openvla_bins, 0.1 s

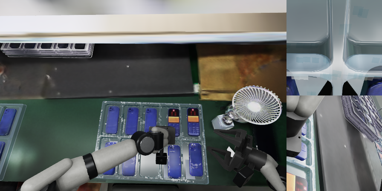R 225 144 537, -85 -34 41, 11 -86 -49, 72. L 77 161 746, 6 7 100, -100 -3 6, 6. Camera 772, -3 -39 -92

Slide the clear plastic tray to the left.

128 128 128 128 128 128 203 119 129 128 128 128 128 0
